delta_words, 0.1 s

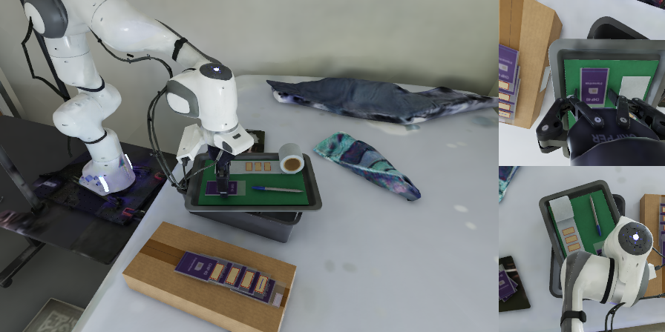R -68 580 611, 0 100 0, 0 0 100, 71. Camera 714, 0 64 77, 100 0 0

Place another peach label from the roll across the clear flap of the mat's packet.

R left 1 up 16 away 1 tipaway 0 close 1
